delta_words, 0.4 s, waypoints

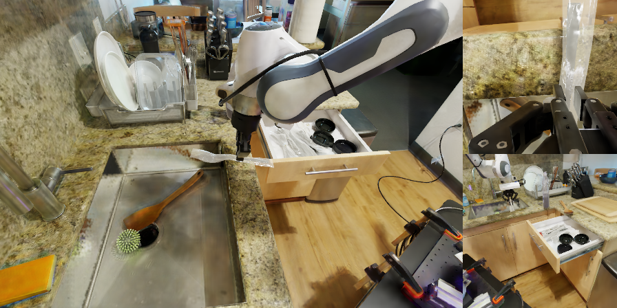R 35 454 474, -8 100 0, 4 1 -100, 16. Camera 680, 2 68 73, 100 -2 0

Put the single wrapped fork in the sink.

R left 131 down 11 near 98 tipnear 1 ccw 5 close 16
